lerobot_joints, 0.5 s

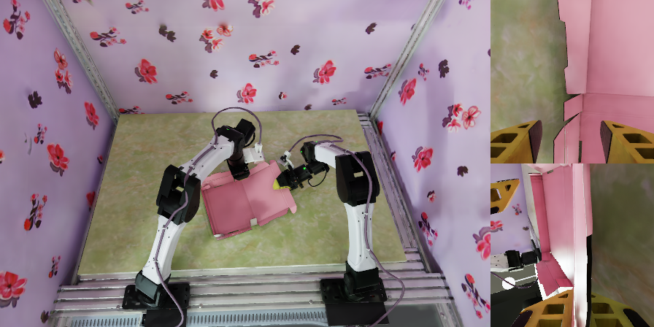R joints 9 134 92 -64 -63 -17, 355 -92 53, -27 86 -43, 13 -41 -90, 2. L joints -32 131 117 -63 1 42, 422 40 78, 16 -12 -98, -95 -29 -12, 45. Camera -150 43 986, 55 -2 -84, -3 -100 1
{"right_j1.pos": 9.4, "right_j2.pos": 133.7, "right_j3.pos": 92.1, "right_j4.pos": -63.8, "right_j5.pos": -63.4, "right_j6.pos": -17.0, "right_grip.pos": 2, "left_j1.pos": -31.7, "left_j2.pos": 131.5, "left_j3.pos": 117.1, "left_j4.pos": -63.4, "left_j5.pos": 1.2, "left_j6.pos": 41.6, "left_grip.pos": 49}

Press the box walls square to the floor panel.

{"right_j1.pos": 9.4, "right_j2.pos": 133.7, "right_j3.pos": 92.1, "right_j4.pos": -63.8, "right_j5.pos": -63.4, "right_j6.pos": -17.0, "right_grip.pos": 0, "left_j1.pos": -31.5, "left_j2.pos": 131.7, "left_j3.pos": 117.2, "left_j4.pos": -63.0, "left_j5.pos": -0.6, "left_j6.pos": 41.6, "left_grip.pos": 49}
